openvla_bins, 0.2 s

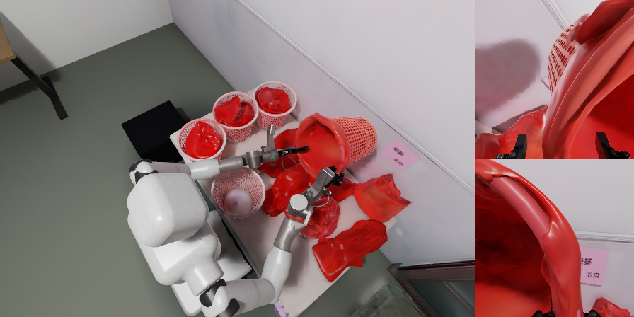R 434 44 978, 78 -55 30, 62 66 -41, 8. L 326 -54 1167, 97 -22 14, 16 9 -98, 70. Camera 1576, 0 -45 -89

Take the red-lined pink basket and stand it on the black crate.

128 128 128 128 128 128 0 131 128 128 128 128 128 255
